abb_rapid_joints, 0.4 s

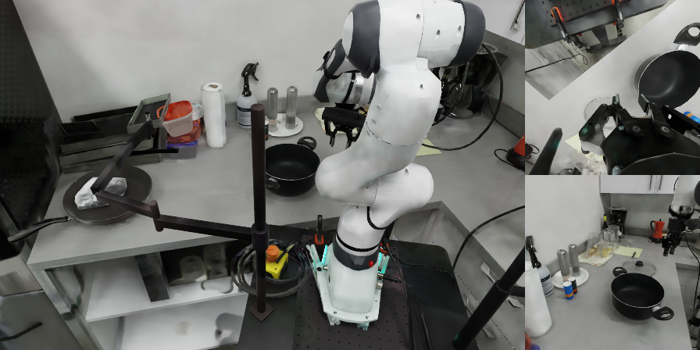R joints 0 -17 5 -155 2 140 19, 402 41 233, 3 2 -100, 27 96 3, 47. Camera -639 157 906, 77 12 -62, 15 -99 0
MoveAbsJ [0.3,-16.8,5.1,-154.7,2.3,140.3,19.3], vmax, fine, tool0;
g_MoveTo 47.4;

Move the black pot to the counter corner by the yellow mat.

MoveAbsJ [1.4,-7.1,9.3,-150.8,0.4,144.5,26.8], vmax, fine, tool0;
g_MoveTo 48.6;
